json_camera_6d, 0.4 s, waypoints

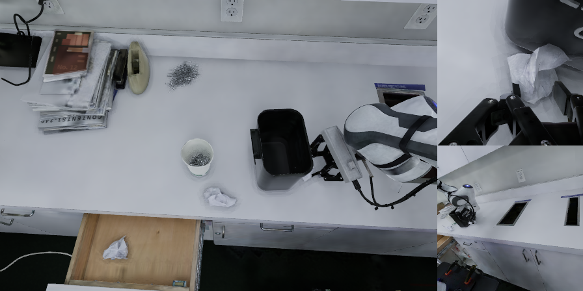R 270 65 825, -49 41 77, -35 -90 26, 43. Camera 792, 0 -45 -89
{"arm": {"position": [0.270, 0.065, 0.825], "rotation": [-0.800, 0.145, -0.582, -0.352, -0.899, 0.260], "gripper": 0.043}}

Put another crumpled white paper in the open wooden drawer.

{"arm": {"position": [0.301, 0.038, 0.772], "rotation": [-0.797, 0.149, -0.585, -0.360, -0.895, 0.263], "gripper": 0.000}}
